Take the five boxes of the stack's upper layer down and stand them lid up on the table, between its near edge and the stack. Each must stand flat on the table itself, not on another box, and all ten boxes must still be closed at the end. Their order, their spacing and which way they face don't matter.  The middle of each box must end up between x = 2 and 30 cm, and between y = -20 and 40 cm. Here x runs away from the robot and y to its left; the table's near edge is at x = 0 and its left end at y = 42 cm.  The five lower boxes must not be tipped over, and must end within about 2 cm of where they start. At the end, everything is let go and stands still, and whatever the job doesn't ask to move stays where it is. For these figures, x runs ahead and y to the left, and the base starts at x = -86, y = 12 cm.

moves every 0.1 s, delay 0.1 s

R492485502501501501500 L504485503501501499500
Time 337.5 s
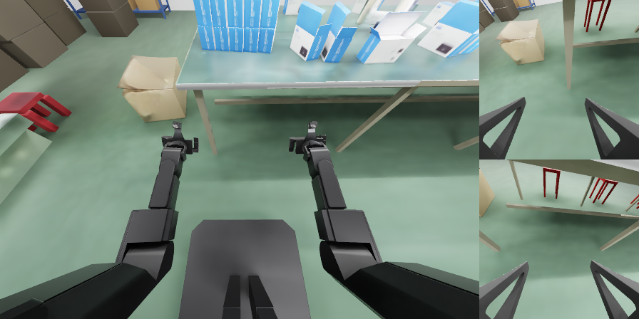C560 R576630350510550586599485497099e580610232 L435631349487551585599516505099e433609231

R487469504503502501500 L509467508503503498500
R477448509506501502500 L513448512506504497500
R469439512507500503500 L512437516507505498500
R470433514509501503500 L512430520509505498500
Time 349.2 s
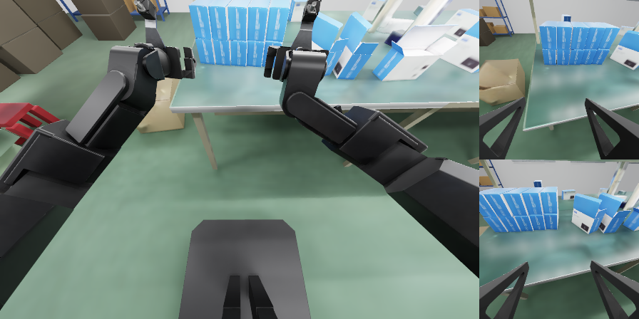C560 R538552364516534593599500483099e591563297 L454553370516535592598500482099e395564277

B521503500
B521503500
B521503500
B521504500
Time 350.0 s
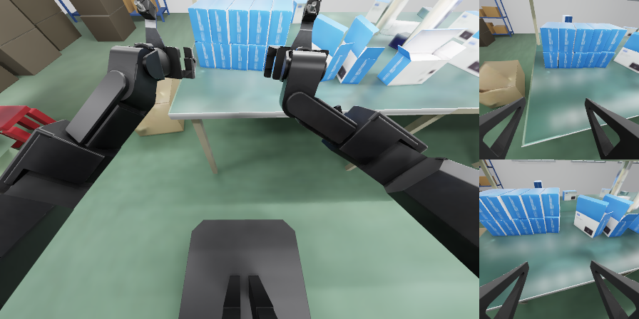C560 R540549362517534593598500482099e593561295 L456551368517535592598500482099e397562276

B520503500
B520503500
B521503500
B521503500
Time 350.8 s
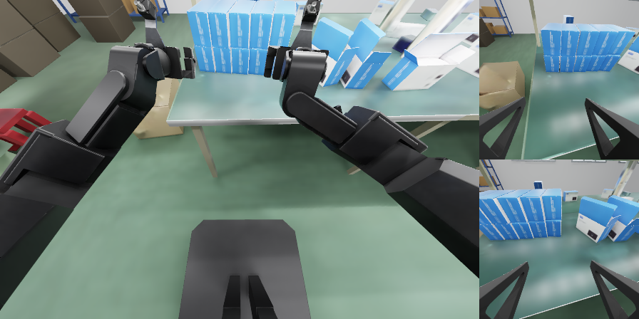C560 R540552363517534592598500481099e592564295 L456554370518535592598500481099e396565278

B520503500
B520503500
B520503500
B521503500
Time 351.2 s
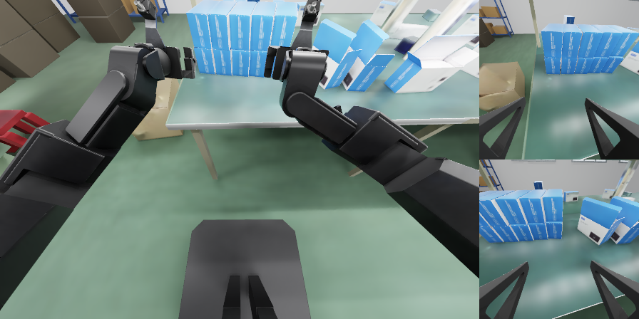C561 R539552364515534593599500484099e593564298 L455553369515535592599500484099e397565276

B521503500
B521503500
B521503500
B520503500
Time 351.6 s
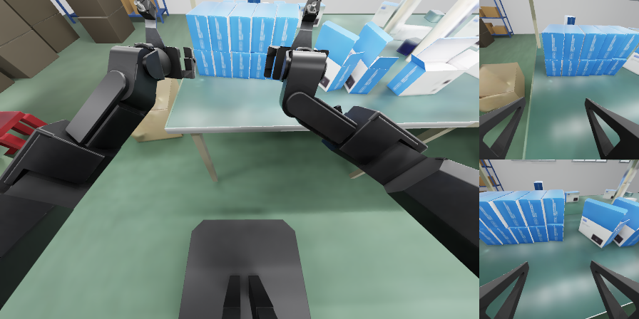C561 R540548366516534593599500483099e593560299 L456549371516535592599500483099e398560278

B520503500
B520503500
B520503500
B520503501
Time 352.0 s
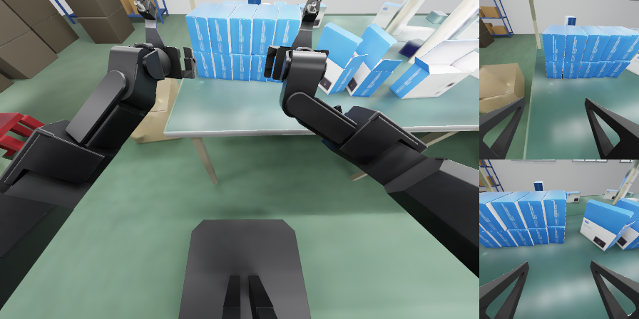C561 R542554364515534593599500484099e596566298 L459556370516535592599500483099e400567276

B520503500
B520503500
B521503500
B521503500
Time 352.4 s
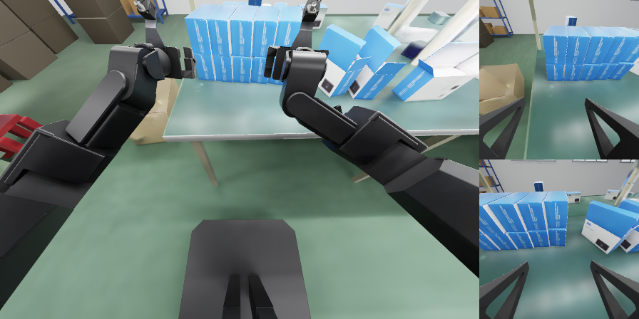C561 R538553364515534593599500484099e592565298 L454555370516535592599500483099e396566276

B521504500
B521504500
B520503500
B520503500
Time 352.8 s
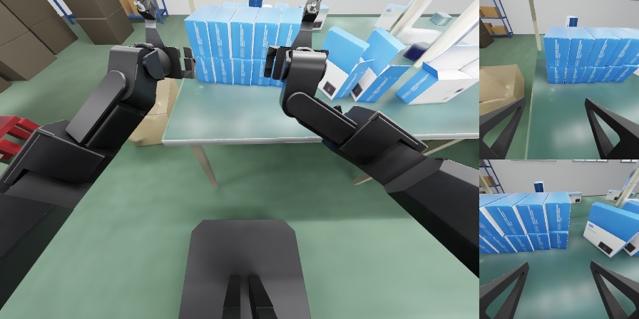C560 R541551361516534593599500483099e595563294 L458552367516535592598500483099e399563274

B515502500
B510502500
B506502500
hold
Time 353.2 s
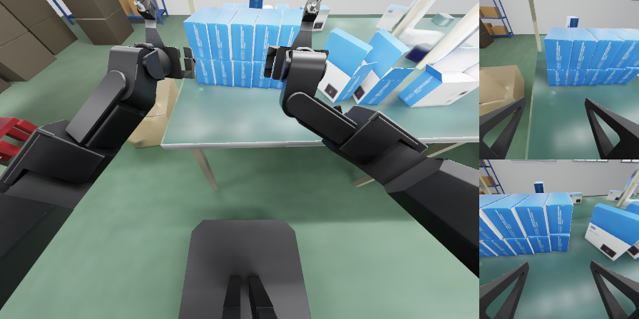C560 R538551363516534593599500483099e591563296 L454552368516535592598500483099e396563275

hold
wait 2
R500503504 L500502509
R501506509500501500500 L500504518500501499500
R504512520499504500500 L499506530499502499500
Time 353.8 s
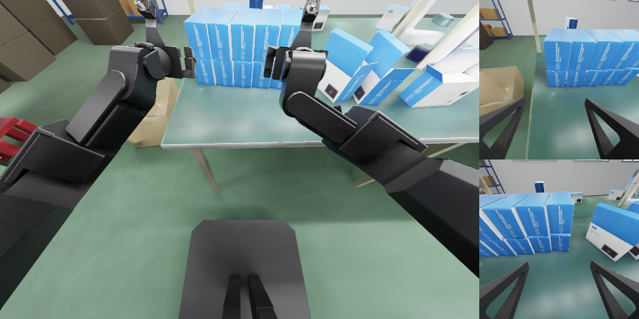C560 R538551363516534593599500483099e591563296 L455552370517534592598501481099e396563276

R505515529499505500500 L498508538499501499500
R504512524499504500500 L498506530
R502508524 L501506530
R503504529 L505505532
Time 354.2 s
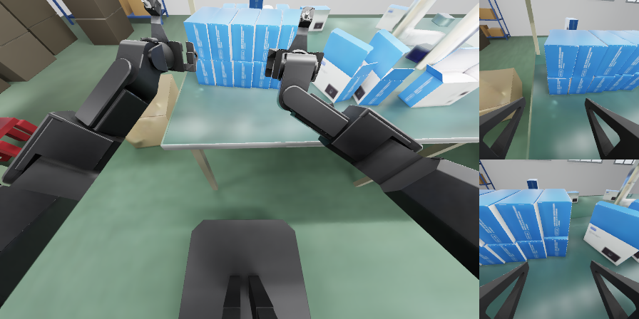C560 R541556373521534592598498479099e590563296 L454554381519534592598501480099e399561280

R505502521 L506503525
R503499519 L505504521
R500495520 L505505521
R501495521 L506503522
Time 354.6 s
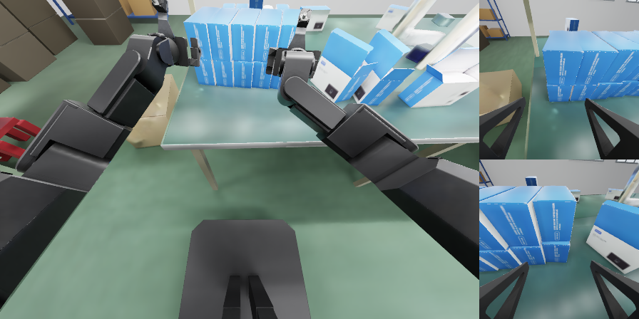C560 R543558381521535591598498479099e588564296 L455554390519534592598501480099e403560285

R501495517 L506501518
R500496510 L503503510
R498495508 L503504509
R497496509 L505503509
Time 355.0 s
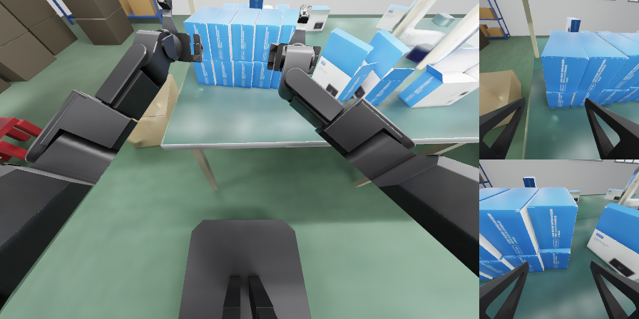C560 R545558386522535591597498478099e587563298 L456554395518534592598500480099e406558289

R497495510 L506501510
R498495509 L506501510
R498495509 L505502509
R498495509 L505502509
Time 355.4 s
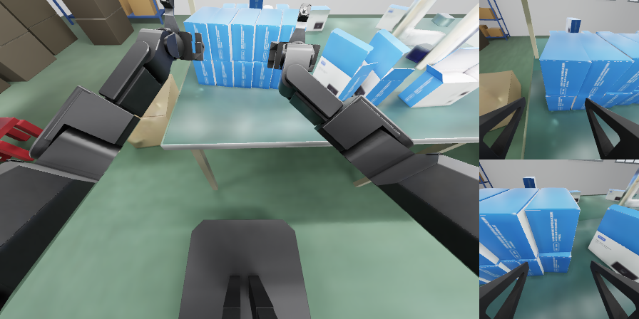C560 R546558389522535591597498478099e586562298 L457554398518534592598500480099e408557291

R496495507 L505501507
R496495504 L504501505
R495495502 L504502502
R495495501 L504502502
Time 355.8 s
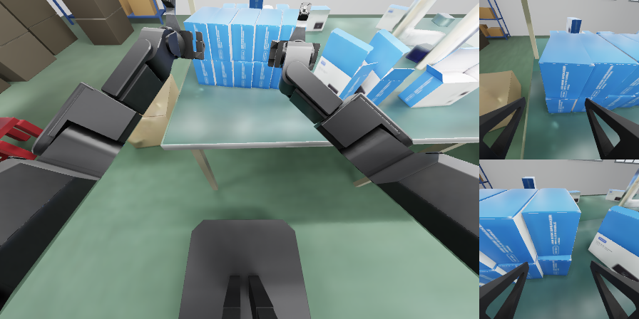C560 R546558391522535591597498478099e585562299 L457554400518534592598500480099e409556292

R495495501 L504502501
R495495501 L504501501
R496496501 L504501501
R498498501 L502500501
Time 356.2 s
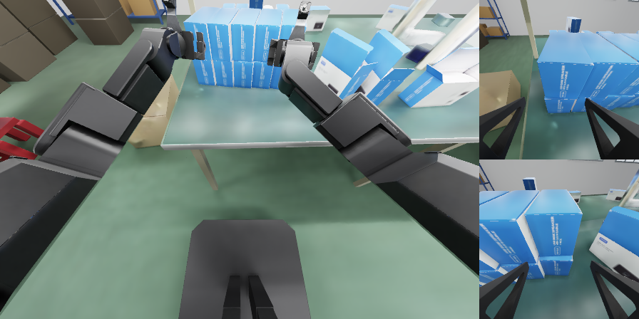C560 R545557391521535591598499478099e585562299 L458555400519535592598500480099e409557292

hold
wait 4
R500499503 L502502503
R500499507500499500500 L504503507
R501498510500498500500 L505504509
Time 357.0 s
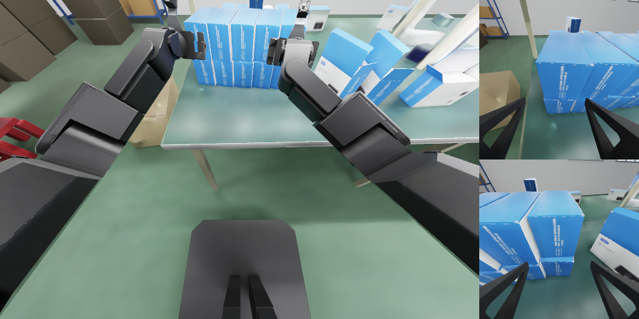C560 R545557392520535592598499479099e584561299 L458555401519535592598500480099e410556293

R502499511 L506505510500499501500
R504499513 L503504512
R503500515 L504504514
R504501516 L502501517
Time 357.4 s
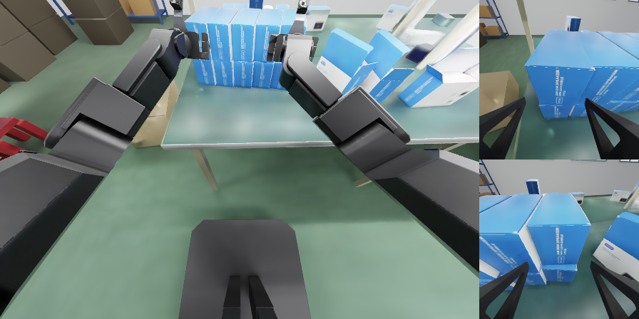C560 R545556397518534592598499481099e583560301 L461556405519535592598499480099e414555296

R506503517 L501501518
R507503517 L501502518
R508504517 L502504517
R508504517 L503504517
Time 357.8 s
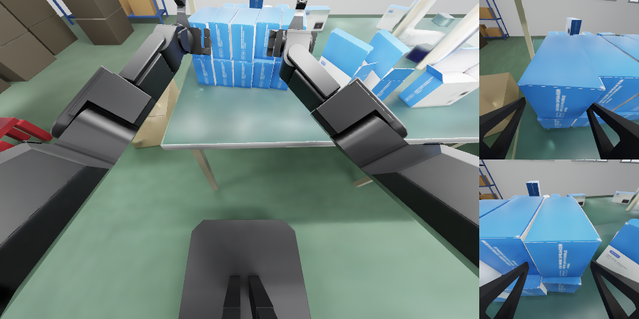C560 R545555403518534592598500481099e581558303 L462555412519534592598500480099e418552300

R508505517 L503505517
R507505511499501500465 L500505511498499500466
R506505504499501500465 L500506504498499500466
R505506500498501500479 L498505500499499500479
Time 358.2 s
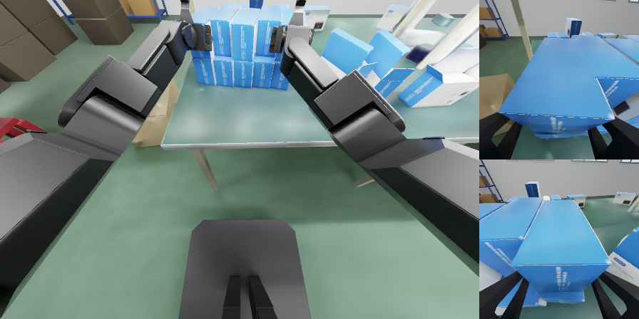C560 R547555409518534592598500481084e578555304 L463555417519534592598500480084e422549303

R504506500498501500484 L497505500499499501485
R504505500499501500484 L497505500499499501485
R504505500499501499484 L497505500499499500484
R503498497 L497499498
R503491495 L496491495
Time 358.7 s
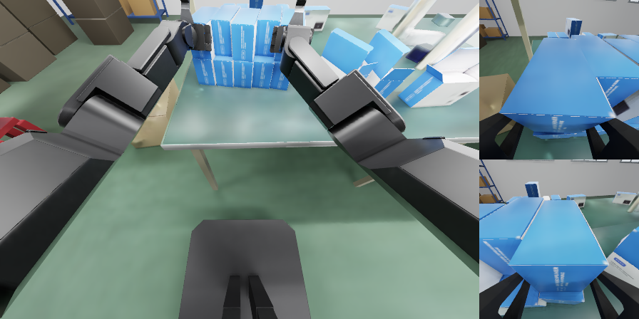C560 R547555409518534592598500481082e579555304 L463555417519534592598500480082e422548303

R499484493 L496485493
R496479492 L498479492
R496480495503498499490 L497481495503501500490
R497481498504498499490 L499483497504501500490
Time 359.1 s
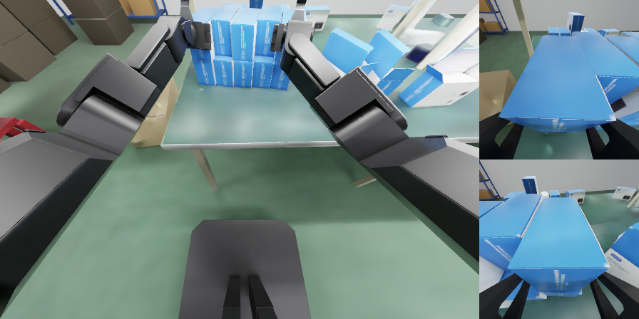C560 R547554407519539590598500480082e579554305 L463555415517539591598499482082e422548303

R498483499504499499490 L502485498504501500490
R498483499504499500490 L504485498504502500490
R497483499504498499490 L505485498504502499490
R497483499504498499490 L504484498504502499490
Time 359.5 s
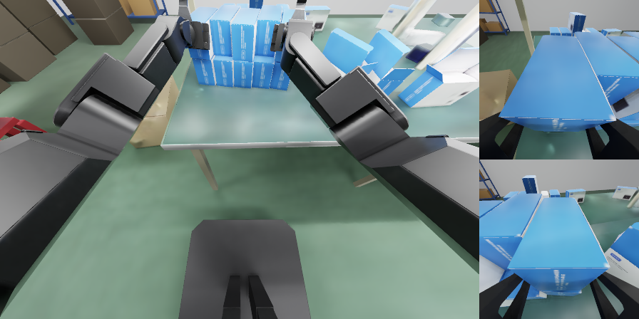C560 R547554406519539590598500480082e579554305 L462554415517538591598500482082e421548303

R498485499504499500490 L502487498503501499490
R499487500503500500490 L499491499
R499492500 L499494500
R500496500 L499497500
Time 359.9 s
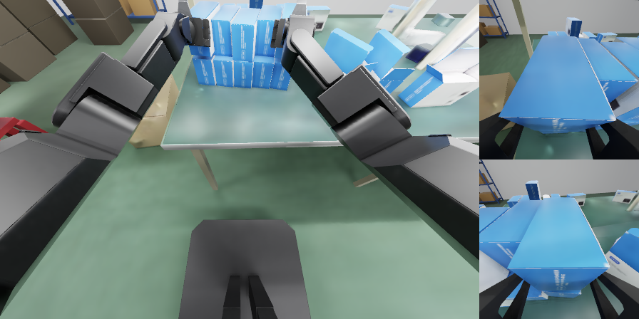C560 R546550406518536592598500481082e580553305 L463551415518536592598500481082e420548302

hold
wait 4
R503500487 L497499490
R507500475 L495499479
R509502466 L494502470
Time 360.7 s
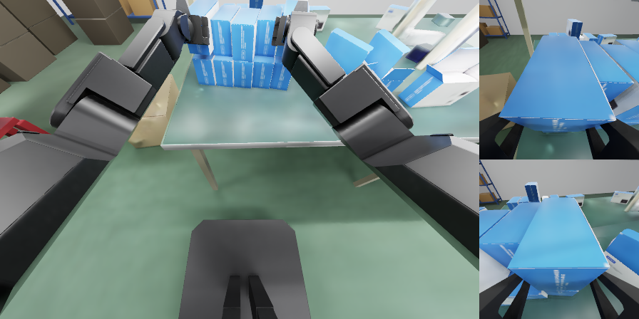C560 R547548403519535592598500480082e582554304 L462549413517535592598499482082e419549301

R509508463 L495504467
R506509463 L498509467
R505507463 L499505467
R506505463 L497504467
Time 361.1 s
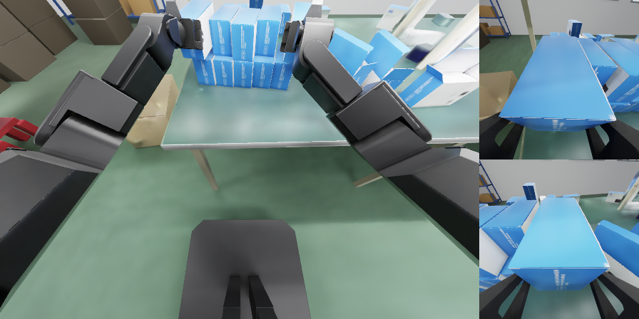C560 R552548390519535591598500479082e591557298 L458550401517536592598499482082e410554294

R507503463 L496500467
R508505463 L495501465
R508507462499497500490 L495503463
R508507463499497500490 L496502462500500501490
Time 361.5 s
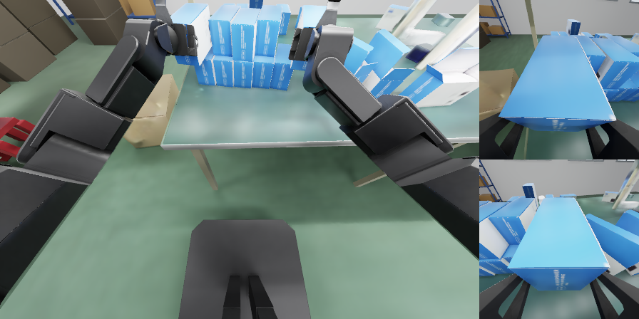C560 R556547376518535592598500480082e600559293 L456548389518535592598499482082e403557287

R509506462499497500490 L496504461500498501490
R508506462499496500490 L498505461500498501490
R508506462499495500490 L499504461500498500490
R509512463499495500490 L499509462500498500490
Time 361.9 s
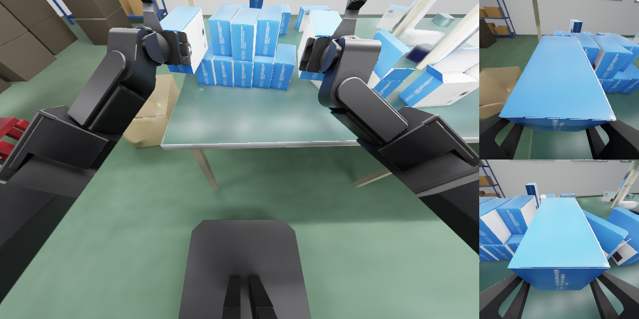C560 R559547362515534593599500484082e609560285 L453548374513535593599499486082e397560280

R509517464499496500490 L498514463500498500490
R509520467498497501490 L498518466499498501490
R506528479e512510477 L500529478
R504536490e505515480 L502538489
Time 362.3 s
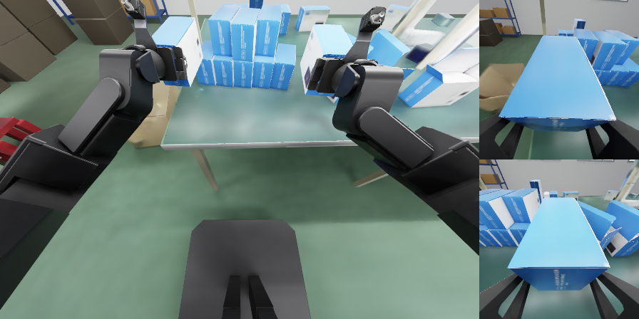C560 R563552350510534594599500489082e617563276 L451551362509533594600499490082e394564272

R502544494497500500490 L502547494497500500490
R501551495495500500490 L501552496495500501490
R502550498495501500490 L500550499495499501490
R503543500496502500490 L499546500496499501490
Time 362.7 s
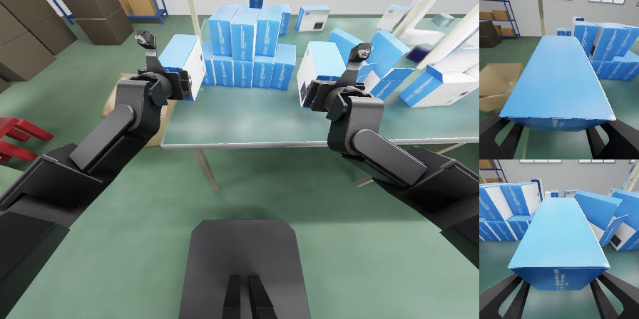C560 R563564347508532594600501491082e618568269 L452563359511532594599500489082e393570266

R503532501497502500490 L499538500496499501490
R502528500497501501490 L501535500496500500490
R501525501497501501490 L503530500497500500490
R502523500497502501490 L502529499496499500490
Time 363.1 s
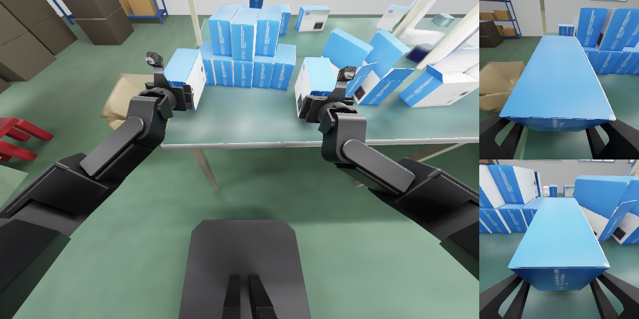C560 R564573347510533594600499490082e618572264 L450571360509532594599501490082e394572263

R501521500497501501490 L502527499496500500490
R500520500497501501490 L503525499496500500490
R501516500498502501490 L502521499496500500490
R501515500 L503521499497500500490
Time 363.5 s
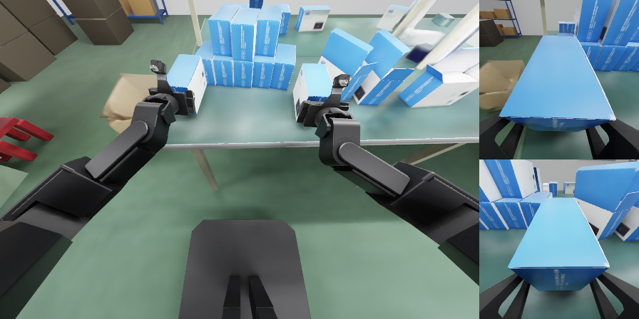C560 R564577347510534594600498490082e617574263 L450575360509532594600501490082e394574262

R501515500 L503522499497500500490
R502517500497501501490 L503525498496500500490
R501518499497501501490 L503524498496500500490
R501514499498501501519 L503520498496500500520
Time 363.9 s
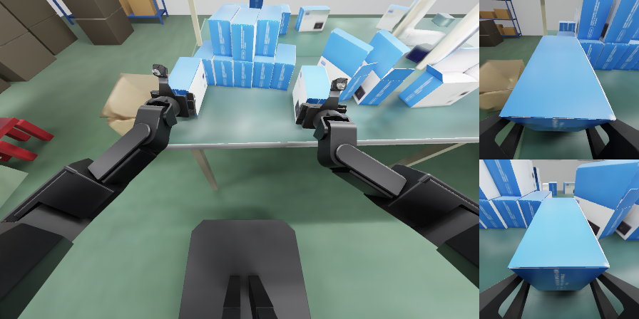C560 R564579348510533594599498490082e617575262 L450578360509532594600501490082e395575261

R501511500498501502519 L503517498496500500520
R501511499497502502515 L503516498496500500516
R499514498496501501500 L503516498496500500500
R497514498496500501500 L503516498497500500500
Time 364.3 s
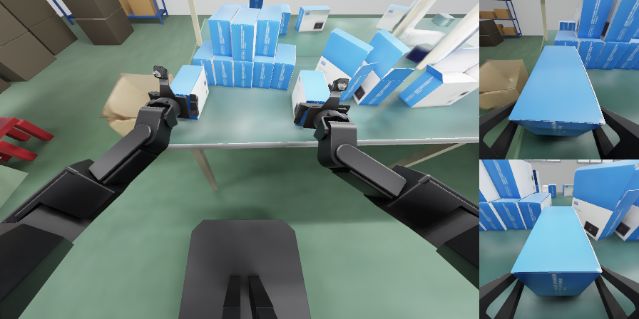C560 R565579348510531594599499490099e617576261 L450578360509532594600501490099e395575261

R498514498496500501500 L503516498497500500500
R499512498497501501500 L503515498496500500500
R500510498497501500500 L501512498497500500500
R501507499 L499509499
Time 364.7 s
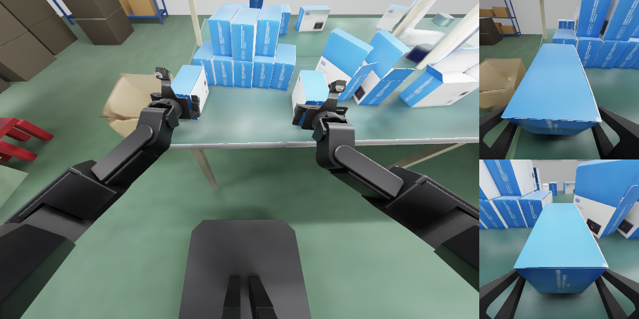C560 R564581348510533594599500490099e616577261 L451579360509533594600500490099e395576261

R501503500 L500508499
R501503500 L500504500
R501502500
hold
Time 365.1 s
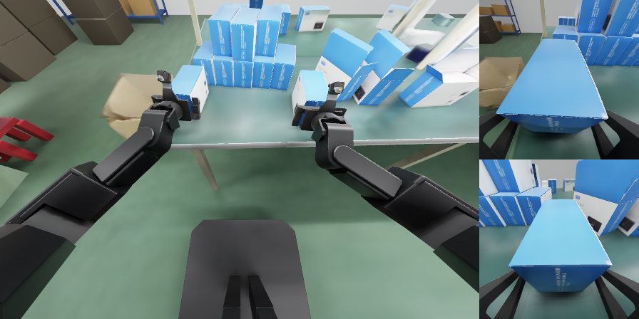C560 R564582348510534593599499489099e616577261 L451581359509534594600500490099e395576260

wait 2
R499494491 L499494491
R498488482 L498488482
R494475478 L499475477
R494466479 L498462478
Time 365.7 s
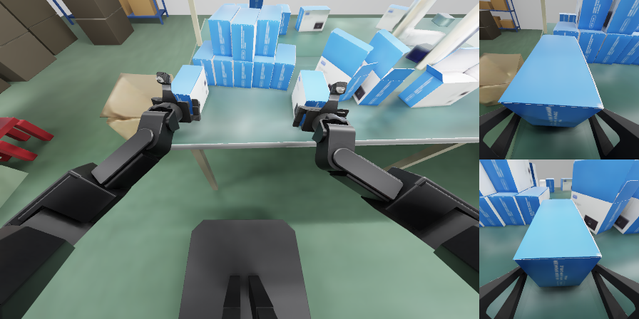C560 R564580344512536593599500487099e616576262 L451582356509537592600499491099e395576260

R497449489503498500500 L499454488504501501500
R497434499504498501500 L500452496505501500500
R498426503506498500500 L499448502506500500500
R500429501505498500500 L498447501506500500500
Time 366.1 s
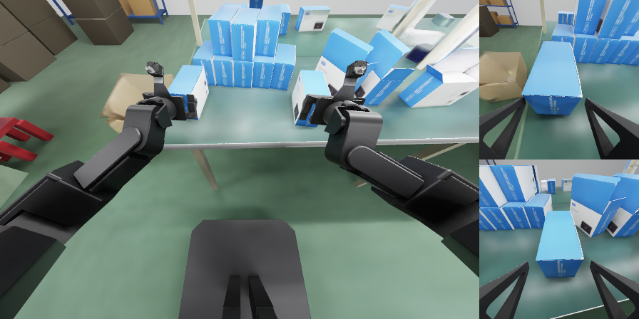C560 R563565339511539592599500488099e618569267 L451573351510540591600499490099e392572260

R500454500504498500500 L504447504506501501500
R501473501506499499500 L509449507505501501500
R502491499 L512452508505501500500
R502493499 L525469511505503499500
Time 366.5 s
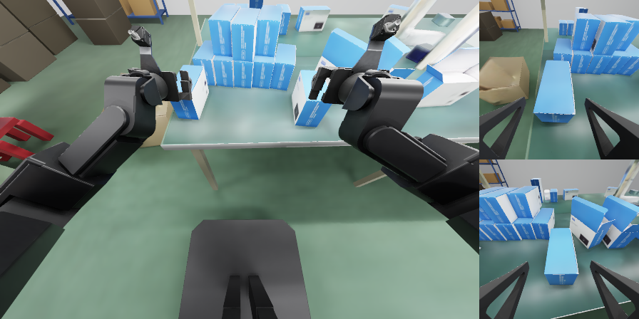C560 R562552340509536593599501490099e619562274 L452558353508539592600500491099e393567268

R502493499e504490503 L534483514504504500500
R502493499e504489504 L537492517502503500500
R501493499 L532493520502502500500
R500493499 L531494521502502500500
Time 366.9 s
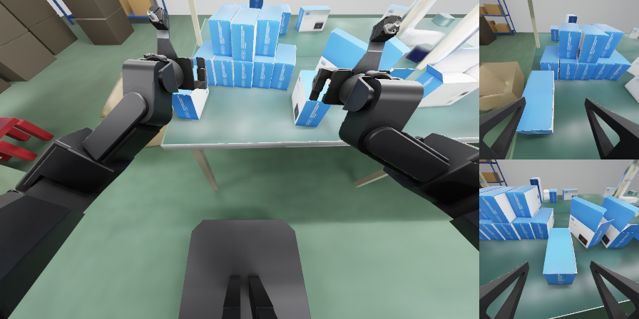C560 R563551340510536593599500489099e620561274 L465553358514536592599499486099e401567278

R500496499 L531495520502502501500
R500497500 L531495521502502501500
L531495521502502500500
L530495521501502500500
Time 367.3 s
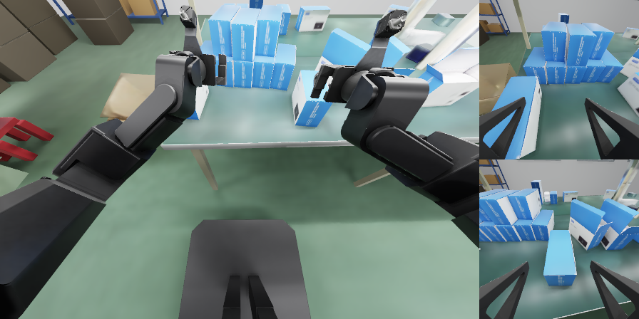C560 R563550340510535593599500490099e620560274 L478555365517536592598499482099e412568286

L530495521
L530494522502501501500
L530494523502502501500
L523495528
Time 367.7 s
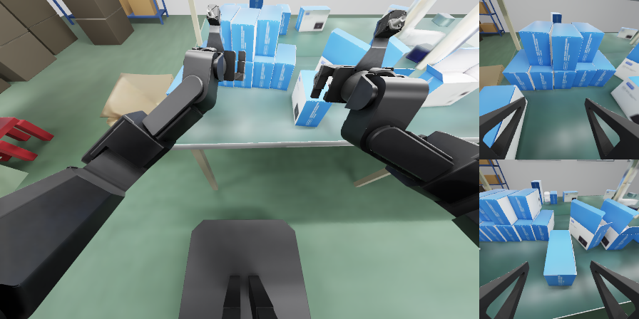C560 R563550340510535593599500490099e620559274 L491556372521536591598499478099e422568293

L517494534
L509494527
L504494526
Re501495503 L501492526
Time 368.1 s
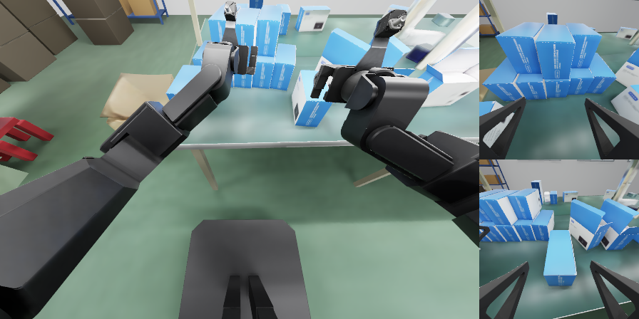C560 R563550340510535593599500490099e620559275 L499556382522536591597500477099e431565298

Re501495503 L500492527
L499489522
L498489518
L498489515
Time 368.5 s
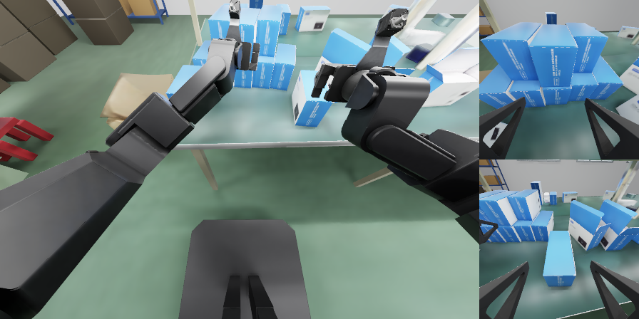C560 R563550340510534593599500489099e621558275 L501557389521536591597500477099e434563301

L498488513
L499488512
L499488512
L499488511
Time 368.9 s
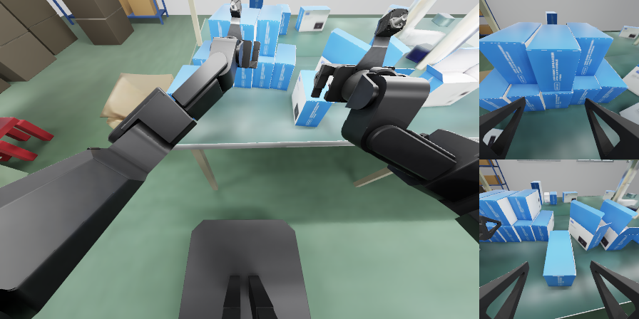C560 R563550340510534593599500490099e621558275 L501558393521537591597501477099e436561302

L498487511
L498488508
L497488506
L497488504
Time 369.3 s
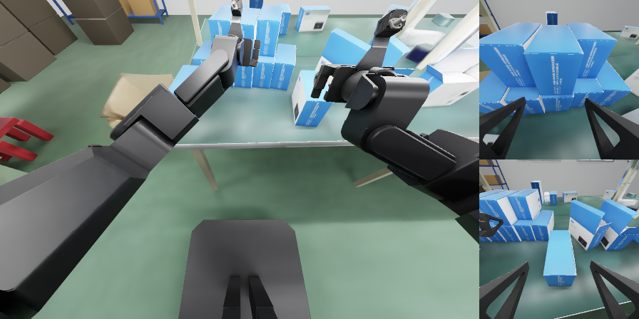C560 R563550340510534593599500490099e621558275 L502558395521537591597501478099e438560303

L497487504
L498487503
L498487503
L498490502
